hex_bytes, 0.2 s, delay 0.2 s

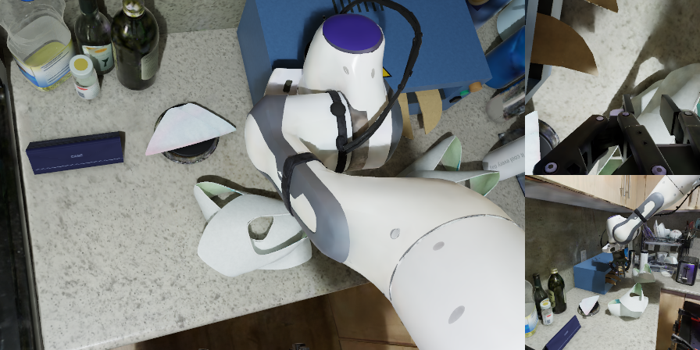R 255 785 273, 14 98 -10, 44 -16 -88, 32. Camera 953, 21 94 28, 98 -22 0

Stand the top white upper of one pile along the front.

92D8D283F7DB8117C0A3D
